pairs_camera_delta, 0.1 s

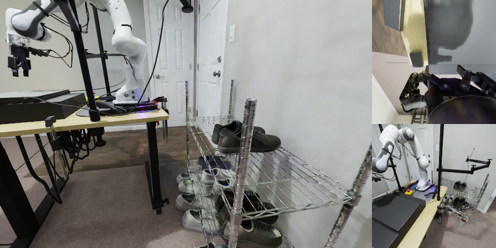R -975 -278 847, -22 95 23, 36 30 -88, 87. Camera 217, -1 -94 -33

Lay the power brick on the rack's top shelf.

position x=+9 y=+2 z=+42 rotation rx=+1.4 ry=+3.9 rz=-1.2 grip=+1
